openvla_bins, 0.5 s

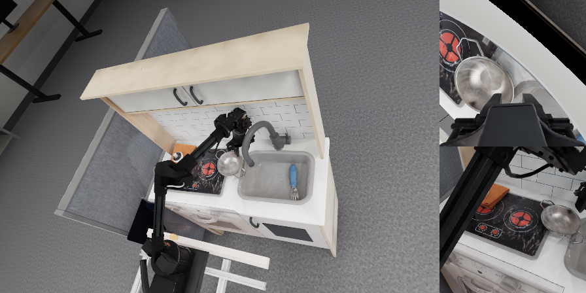R 73 13 872, 9 66 75, 93 -33 18, 27. Camera 764, -42 -49 -76

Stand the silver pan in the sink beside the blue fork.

124 130 135 133 125 125 120
